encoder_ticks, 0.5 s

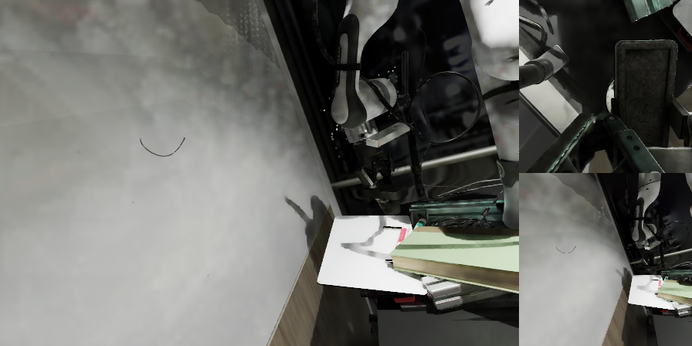R joints -11 1 -28 -159 3 155 -2, 287 -224 80, -4 8 -100, 64 77 3, 49. Camera 204 602 419, 49 -86 -18, -83 -39 -39
1921,2057,1734,239,2086,3817,2026,49

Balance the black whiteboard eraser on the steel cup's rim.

1919,2034,1733,241,2047,3792,2056,71
